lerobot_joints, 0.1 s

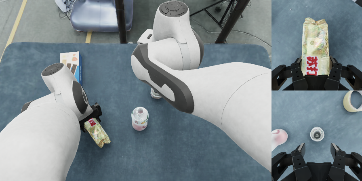R joints 8 16 8 -112 -3 127 -85, 581 -87 194, -1 0 -100, 85 -53 0, 55. L joints 115 -21 -120 -140 -38 126 121, 400 193 65, -29 -18 -94, -62 78 4, 54. Camera 215 -7 867, 40 2 -92, 2 -100 -1
{"right_j1.pos": 7.9, "right_j2.pos": 15.6, "right_j3.pos": 8.1, "right_j4.pos": -112.3, "right_j5.pos": -2.5, "right_j6.pos": 127.2, "right_j7.pos": -85.4, "right_grip.pos": 65, "left_j1.pos": 115.3, "left_j2.pos": -21.4, "left_j3.pos": -120.1, "left_j4.pos": -139.6, "left_j5.pos": -37.9, "left_j6.pos": 126.0, "left_j7.pos": 121.3, "left_grip.pos": 64}

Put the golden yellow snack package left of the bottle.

{"right_j1.pos": 7.9, "right_j2.pos": 15.0, "right_j3.pos": 8.1, "right_j4.pos": -112.8, "right_j5.pos": -2.6, "right_j6.pos": 127.2, "right_j7.pos": -85.4, "right_grip.pos": 66, "left_j1.pos": 116.3, "left_j2.pos": -20.9, "left_j3.pos": -120.5, "left_j4.pos": -138.0, "left_j5.pos": -38.9, "left_j6.pos": 125.4, "left_j7.pos": 123.1, "left_grip.pos": 64}
